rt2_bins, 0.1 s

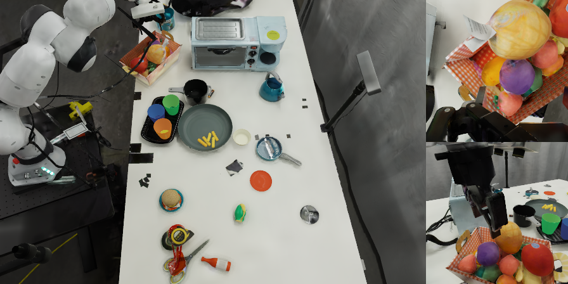R 586 420 199, 1 -10 -100, -99 12 -3, 88. Camera 447 -711 1207, 17 42 -89, 93 -36 1

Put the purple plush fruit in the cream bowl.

0 128 130 127 128 128 129 0
